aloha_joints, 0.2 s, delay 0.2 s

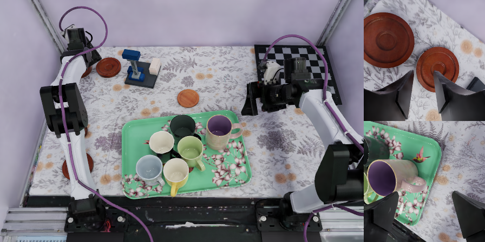R joints 2 85 67 -41 -29 -8, 329 -212 161, 43 51 -75, 40 -85 -35, 89. L joints 8 139 118 -19 -7 -23, 629 405 88, 73 24 -64, 47 -85 23, 32. Camera -182 7 948, 51 2 -86, 0 -100 -3
[0.141, 2.423, 2.065, -0.336, -0.129, -0.404, 0.36, 0.041, 1.476, 1.164, -0.721, -0.514, -0.137, 1.00]

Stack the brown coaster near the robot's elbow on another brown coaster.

[0.140, 2.443, 2.053, -0.332, -0.131, -0.403, 0.36, 0.041, 1.476, 1.164, -0.721, -0.514, -0.137, 1.00]
